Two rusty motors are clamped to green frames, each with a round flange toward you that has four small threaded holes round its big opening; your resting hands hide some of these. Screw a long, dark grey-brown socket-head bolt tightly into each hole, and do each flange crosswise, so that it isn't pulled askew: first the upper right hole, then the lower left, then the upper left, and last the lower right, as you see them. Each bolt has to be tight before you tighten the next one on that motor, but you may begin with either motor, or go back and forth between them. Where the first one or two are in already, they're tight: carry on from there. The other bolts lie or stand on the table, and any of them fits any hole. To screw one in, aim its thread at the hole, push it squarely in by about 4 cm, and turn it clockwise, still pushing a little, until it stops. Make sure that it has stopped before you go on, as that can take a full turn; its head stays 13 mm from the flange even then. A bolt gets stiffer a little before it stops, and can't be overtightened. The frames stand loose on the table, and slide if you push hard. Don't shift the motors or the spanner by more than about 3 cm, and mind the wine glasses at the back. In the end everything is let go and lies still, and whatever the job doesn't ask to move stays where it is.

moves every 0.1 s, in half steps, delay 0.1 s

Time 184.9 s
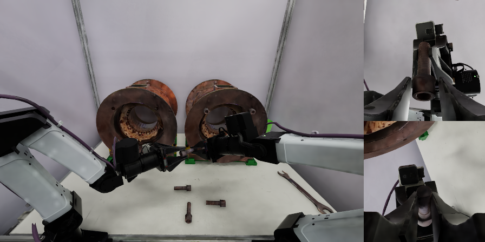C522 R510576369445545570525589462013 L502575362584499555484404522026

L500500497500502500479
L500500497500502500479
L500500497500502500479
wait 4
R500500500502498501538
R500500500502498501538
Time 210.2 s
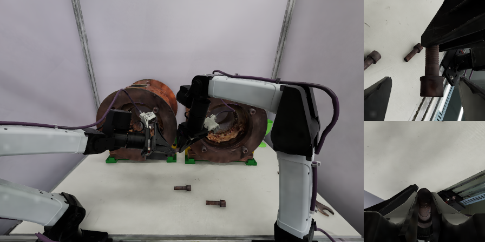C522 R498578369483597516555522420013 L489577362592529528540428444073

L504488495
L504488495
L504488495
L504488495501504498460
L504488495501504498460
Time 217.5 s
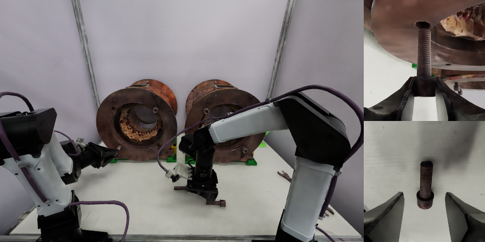C522 R524616348494600502509499600045 L423597396540515591529404503022

L496500507
L496500507
L498498506
L498500506
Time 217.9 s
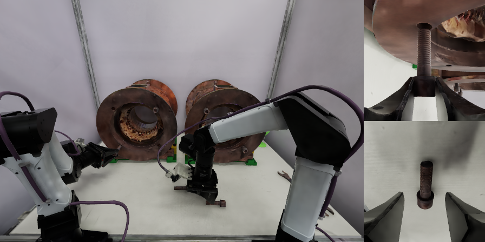C522 R524616348494600502509499600045 L423597396539515591529404503022

L496500505
L497498503
hold
hold
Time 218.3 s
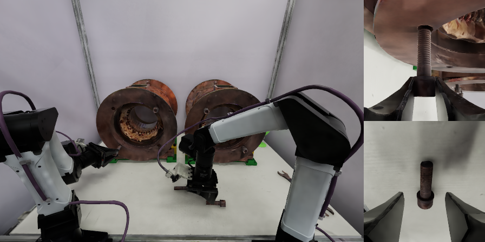C522 R524616348494600502509499600045 L423598397539515591529404503022

hold
L499498502500500497490
L500498503
L499500504
hold
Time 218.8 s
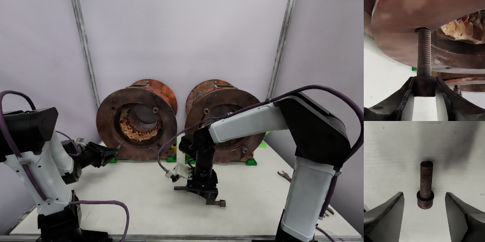C522 R524616348494600502509499600045 L423597397539514591529404502022

L500504503
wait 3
L502502504
L502502504
L500500500
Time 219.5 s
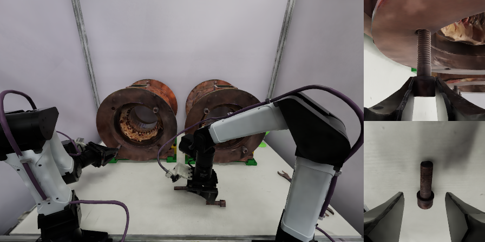C522 R524616348494600502509499600045 L423597398539514591529404502022

L500500500
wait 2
L501502490
L503502481
L506504478
L510506474
L510506477
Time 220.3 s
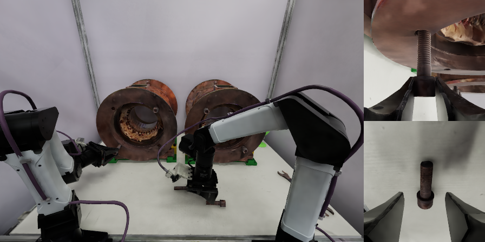C522 R524616348494600502509499600045 L423597397538514591529404503022

L510508479
L509510487
L508510491
L507512495
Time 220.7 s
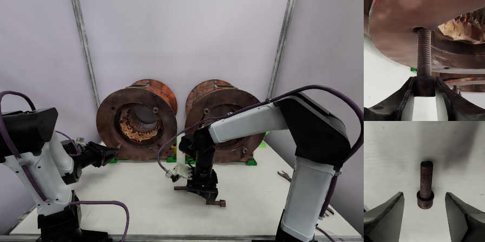C522 R524616348494600502509499600045 L423596397538513591529404501022

L505514497
L506512500
L506512500
L506512500
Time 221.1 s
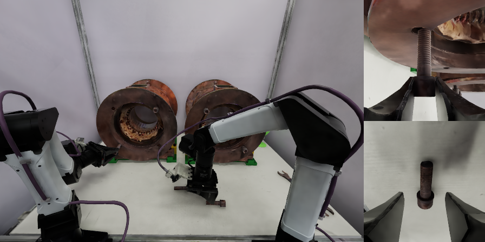C522 R524616348494600502509499600045 L423596397539512591529404501022

L504512501
L504512501
L506512500
L506512500
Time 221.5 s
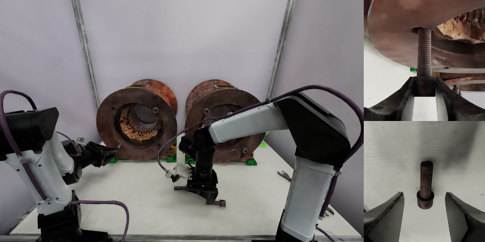C522 R524616348494600502509499600045 L423596397539512591529404500022

L506512500
L506512500
L504512498
L504510498
L504512498
L506516500494500498490
L507522501491500498490
L507522501491500498490
L507520501491500498490
L504520501491498498490
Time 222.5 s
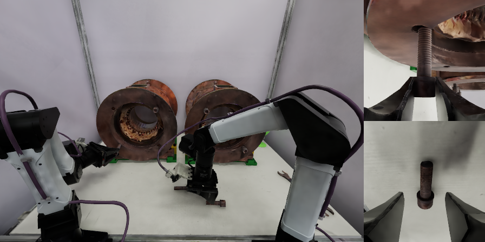C522 R524616348494600502509499600045 L424597397540512591529404500022

L502518501493498499490
L499518502493496499490
L499516502493496499490
L499516502493496499490
L499516502493496499490
L499516502493496499490
L499516502493496499490
L496516502493496499490
L494518500493496499490
L494518500493496499490
L496518502493496499490
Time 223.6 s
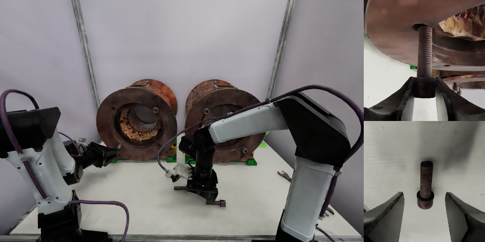C522 R524616348494600502509499600045 L425597397541513590529404500021

L494518500493496499490
L494518500493494499490
L494518500493494499490
L493516502491494498490
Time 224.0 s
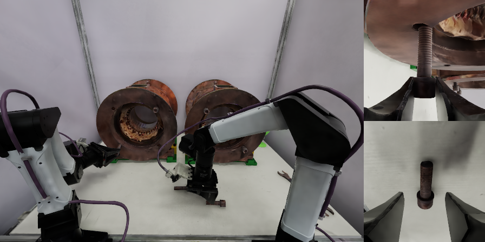C522 R524616348494600502509499600045 L425597397541512590529404500021

L493516502491494498490
L493516502491494498490
L493516502493494499490
L494516500493494499490
L492518503496496505490
L490520505498496511490
L492520506498496511490
L493512505499498510490
L496508505499500507490
L496508505
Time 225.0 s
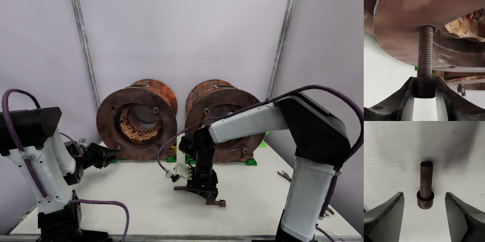C522 R524616348494600502509499600045 L424599398540514591531405501021

L496508505
L496508505
L495508506
L496508507
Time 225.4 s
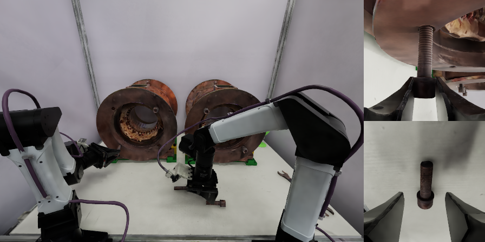C522 R524616348494600502509499600045 L424599398540514591532405501021

L495508512
L495508515
L494508519
L494508513
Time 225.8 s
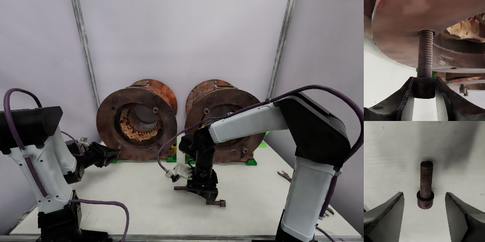C522 R524616348494600502509499600045 L424599399540514590533405500022

L495506512494496495490
L494506513491496489490
L494506516491496489490
L494508519492496491490
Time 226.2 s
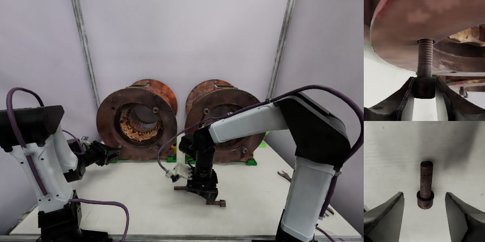C522 R524616348494600502509499600045 L424599402541514590532405501022

L494510516492496493490
L500500500500500500490
hold
L498500499
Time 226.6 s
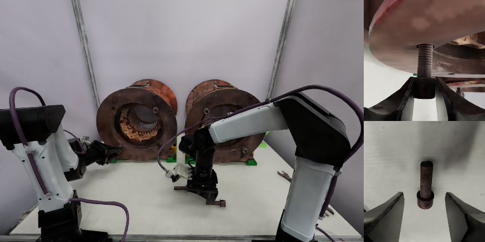C522 R524616348494600502509499600045 L425599403541514590530405501021

hold
L497498503498498499490
L495496509
L492496512498496499490
L493496518
L500500500500500500490
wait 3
L498498506
L494496510498496499490
L493496515
L493496520
L493496526
L492496527
L500500500500500500490
hold
hold
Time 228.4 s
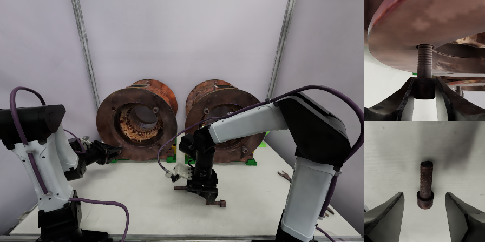C522 R524616348494600502509499600045 L425599403543514589530404501021

hold
L500500500499504502490
L500498500497508500490
L500500497494514500490
L501500493492518501490
L501500490490518499490
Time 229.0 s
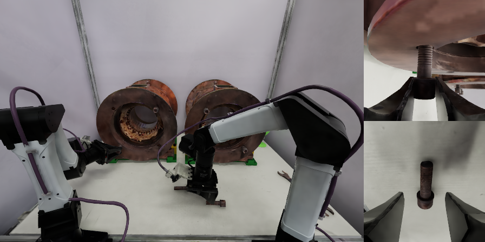C522 R524616348494600502509499600045 L425599403545515588529404501021

L501500487490520499490
L499498486490520499490
L499496483490520499490
L499496483493516499490
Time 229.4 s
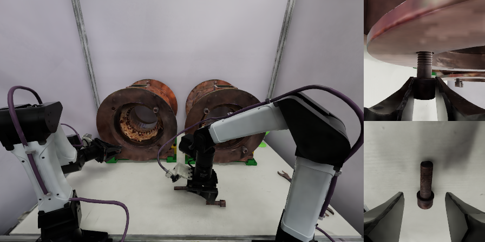C522 R524616348494600502509499600045 L424598404551519584530405503021

L498494485496514499490
L499498483497510497490
L502500483497506497490
L503500481
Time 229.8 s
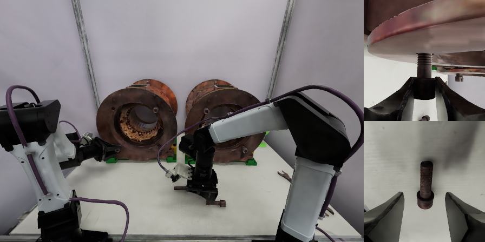C522 R524616348494600502509499600045 L424598404554521581530405504021

L502500483
L502500483
L502500483
L502500483
L502500483
L503500484
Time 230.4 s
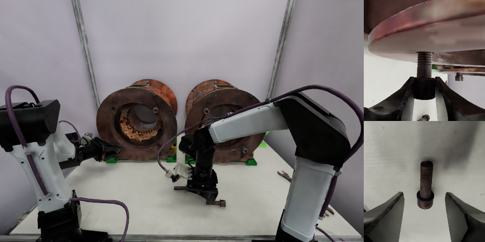C522 R524616348494600502509499600045 L423598404554521581530405505021

L505502488
L505504491
L505502494
L507502495
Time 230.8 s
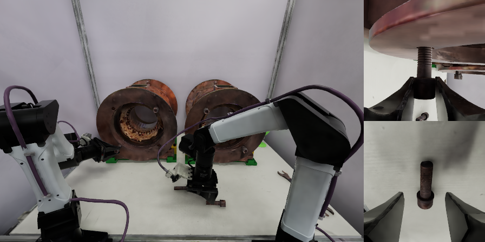C522 R524616348494600502509499600045 L423598402555521581530405505021

L505502497
L505502497
L504502498
L504502498
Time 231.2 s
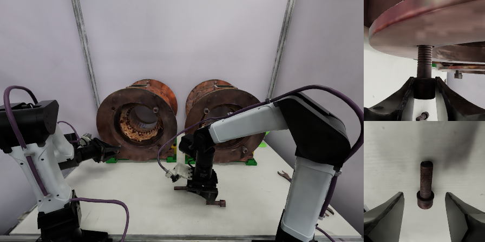C522 R524616348494600502509499600045 L423598402555521581530405505021

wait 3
L502500501
L499498504
L499498507
L498500511
L498498517
L499498523
L499498523
L496498529
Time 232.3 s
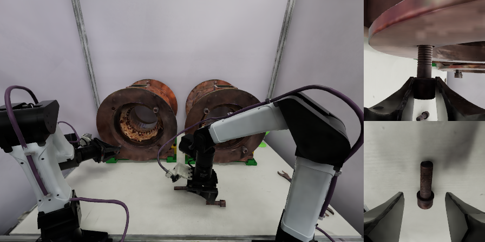C522 R524616348494600502509499600045 L423598402556520580529405504021

L497498531
L497498531
L495498533
L494498534
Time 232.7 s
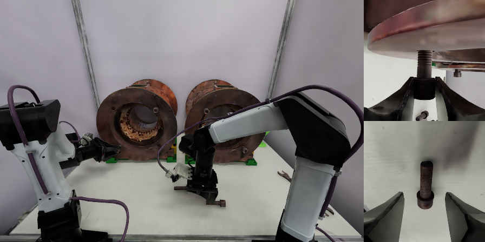C522 R524616348494600502509499600045 L424598403557520580529404504021

L494498532499494502490
L494496529499494502490
L493496526499492502490
L493498526499492502490
